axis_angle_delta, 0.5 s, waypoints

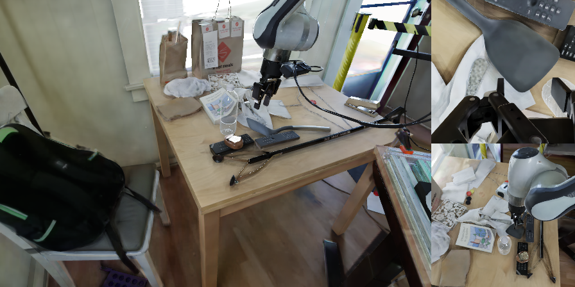R 338 504 114, -12 11 -99, -85 51 16, 57. Camera -466 484 571, 75 18 -63, 25 -97 2

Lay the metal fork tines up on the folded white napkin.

position: 17.9 2.9 -4.1; rotation: 0.66 0.66 -0.37 32.8; gripper: 2.1
